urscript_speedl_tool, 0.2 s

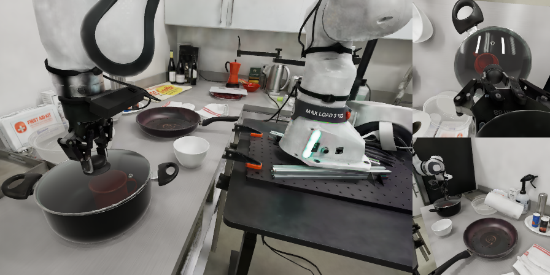R -242 286 395, 0 100 -1, -22 -1 -98, 46. Camera 432, 3 46 89, 100 -7 0

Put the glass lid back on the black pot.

speedl(in_tool([-0.001, 0.002, 0.001, 0.00, 0.00, 0.00]), a=5)
rq_move(238)
